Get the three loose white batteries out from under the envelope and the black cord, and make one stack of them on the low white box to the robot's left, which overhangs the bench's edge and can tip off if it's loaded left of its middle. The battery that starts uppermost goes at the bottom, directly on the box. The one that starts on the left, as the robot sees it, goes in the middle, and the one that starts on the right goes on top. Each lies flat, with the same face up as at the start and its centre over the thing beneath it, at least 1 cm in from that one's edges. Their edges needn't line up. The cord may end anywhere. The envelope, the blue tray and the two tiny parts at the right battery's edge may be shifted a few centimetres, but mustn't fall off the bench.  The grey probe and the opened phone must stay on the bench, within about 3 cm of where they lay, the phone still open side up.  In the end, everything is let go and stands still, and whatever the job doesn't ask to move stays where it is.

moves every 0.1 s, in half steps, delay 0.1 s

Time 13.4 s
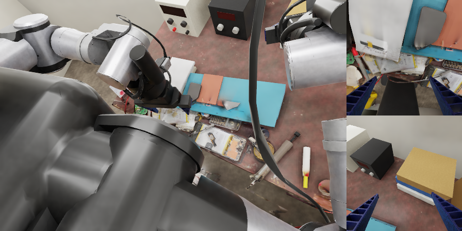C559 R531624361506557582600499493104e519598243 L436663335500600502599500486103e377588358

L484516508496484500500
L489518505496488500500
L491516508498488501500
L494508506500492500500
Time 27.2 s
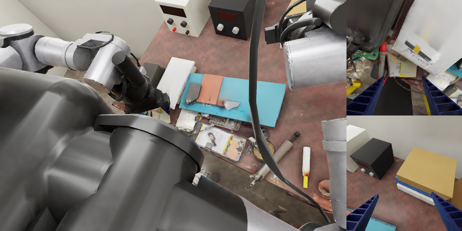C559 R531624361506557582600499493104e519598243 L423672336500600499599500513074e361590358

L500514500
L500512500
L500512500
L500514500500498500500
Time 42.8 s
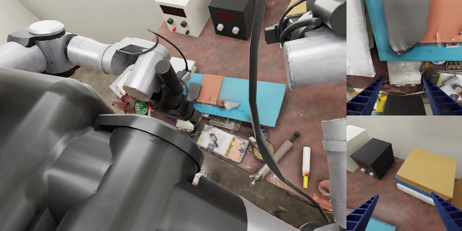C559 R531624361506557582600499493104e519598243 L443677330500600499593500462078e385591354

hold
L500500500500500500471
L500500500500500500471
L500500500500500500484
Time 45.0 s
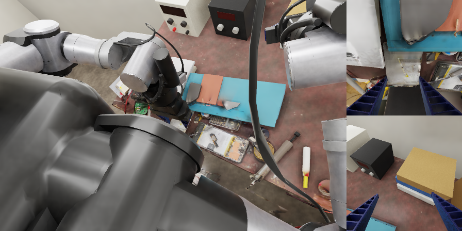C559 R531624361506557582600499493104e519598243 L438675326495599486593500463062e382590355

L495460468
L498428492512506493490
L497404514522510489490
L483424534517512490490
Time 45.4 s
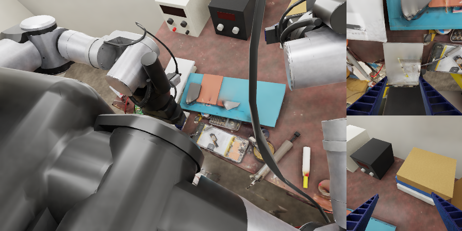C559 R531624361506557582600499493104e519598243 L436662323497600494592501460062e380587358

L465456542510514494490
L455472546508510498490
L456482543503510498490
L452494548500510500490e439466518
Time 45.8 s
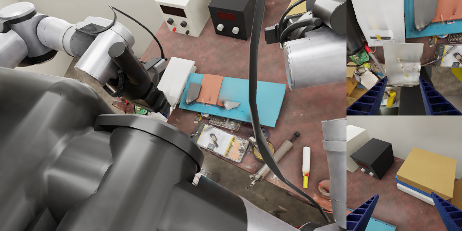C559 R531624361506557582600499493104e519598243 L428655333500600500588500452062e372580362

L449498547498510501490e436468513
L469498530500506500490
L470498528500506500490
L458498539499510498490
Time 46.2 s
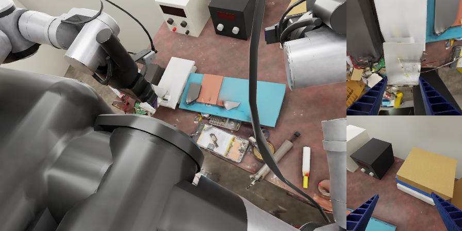C559 R531624361506557582600499493104e519598243 L420655341500600500584500446062e362575364

L447498548500508500490
L469498526
L472498527500506500490
L458500539499510498490
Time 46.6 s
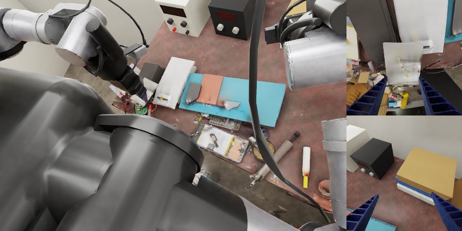C559 R531624361506557582600499493104e519598243 L412655348500600500581500441062e352571364

L447500551500508500490
L469498530
L471498529500504500490
L458498539499508498490
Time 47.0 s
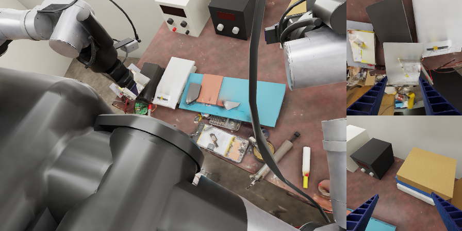C559 R531624361506557582600499493104e519598243 L404655356500600499577500436062e343568362

L447500551500506500490e450488483
L469500530e472498489
L469500530500504500490
L458500542500510500490
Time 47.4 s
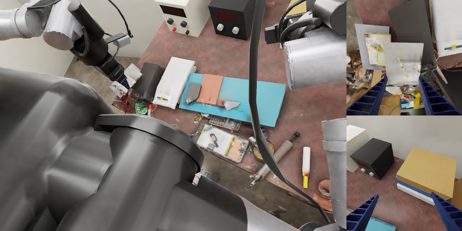C559 R531624361506557582600499493104e519598243 L396655364500600499573500431062e336565360

L452502548500506500490
L473502528
L481514519500502500490
L484522517
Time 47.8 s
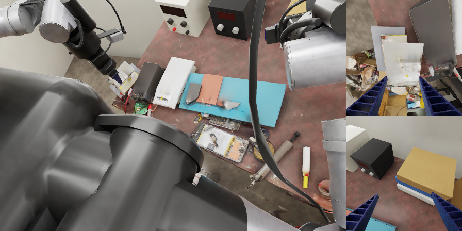C559 R531624361506557582600499493104e519598243 L389656371500600499570499428062e332564358

L480524517501502502490
L483520515
L487516510
L491512508
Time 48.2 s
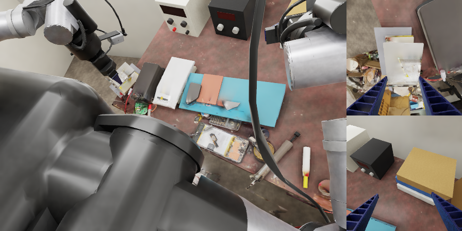C559 R531624361506557582600499493104e519598243 L386661374500600500569500427062e331565357

L496512505
L498514504
L500514500
L500514500
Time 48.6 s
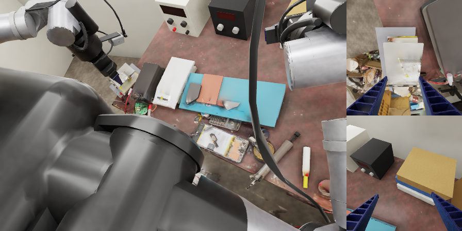C559 R531624361506557582600499493104e519598243 L385663375499600500569500428062e331566357

L500510500
L500504500
hold
hold
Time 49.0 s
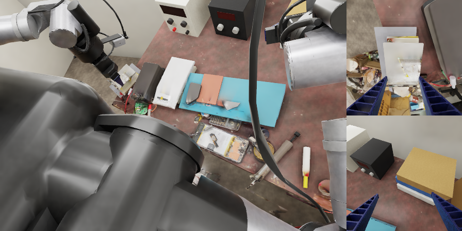C559 R531624361506557582600499493104e519598243 L385665375499600500569500428062e332567357

hold
L500508500
L500518500500502500490
L499522498
L500520500
L500516500
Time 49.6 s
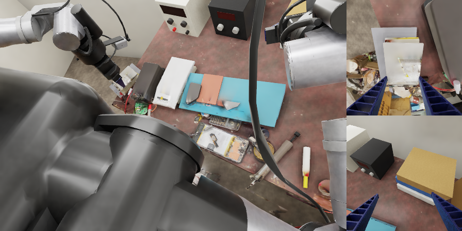C559 R531624361506557582600499493104e519598243 L385668375499600500568500427062e332569357

L500512500
L499512498
L500514500
L500512500
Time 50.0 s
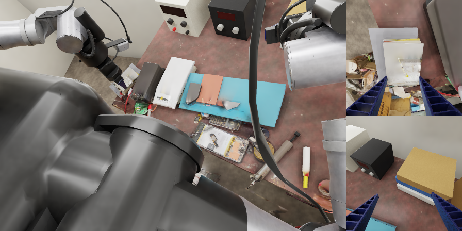C559 R531624361506557582600499493104e519598243 L385671375499600500568500427062e333570357

L500508500
L499504498500500500514
L499502498500500500509
L500500500500500500505
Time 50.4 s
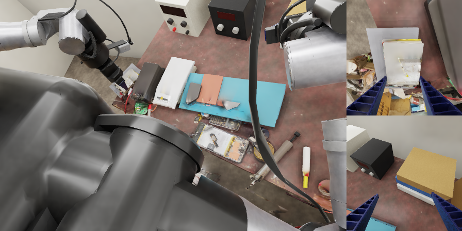C559 R531624361506557582600499493104e519598243 L385672375499600500568500427071e333571357

hold
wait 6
L500486500
L500472500
L502438503
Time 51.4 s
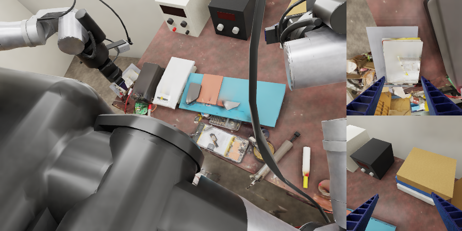C559 R531624361506557582600499493104e519598243 L384670374499600499568500427071e332569357

L502412503
L503402505502502499533
L504404502502502499533
L504428502502500499519
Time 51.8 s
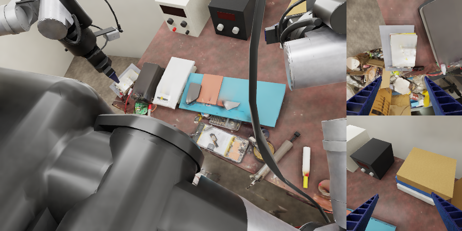C559 R531624361506557582600499493104e519598243 L384651374499600499568500427100e330561357

L503454505
L501480502
L501492502e496506498
Le496508498
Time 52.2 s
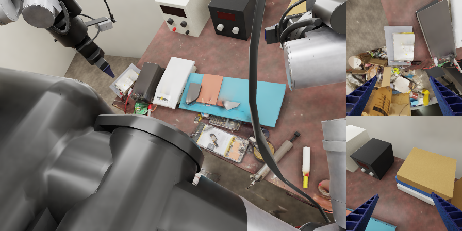C559 R531624361506557582600499493104e519598243 L384645375499600500569500427102e329557357

hold
hold
hold
hold
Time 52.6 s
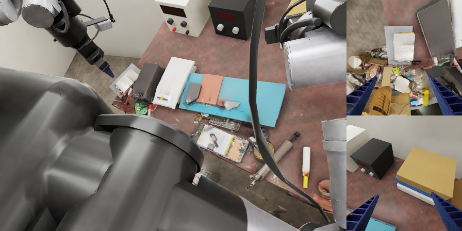C559 R531624361506557582600499493104e519598243 L385645374499600500569500427102e328558357

hold
hold
hold
hold
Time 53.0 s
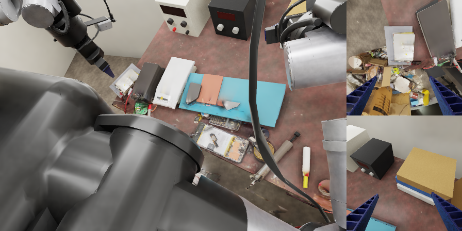C559 R531624361506557582600499493104e519598243 L385645375499600500569500427102e328558357

hold
hold
hold
hold
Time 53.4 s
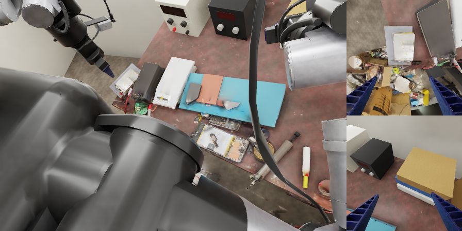C559 R531624361506557582600499493104e519598243 L385645375499600500569500427102e328558357

hold
hold
hold
hold
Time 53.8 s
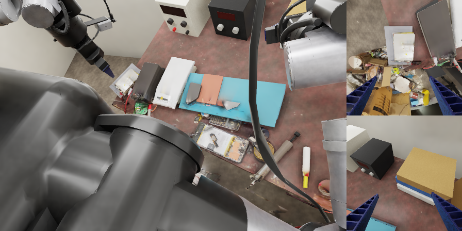C559 R531624361506557582600499493104e519598243 L385645374499600500569500427102e328558357

done
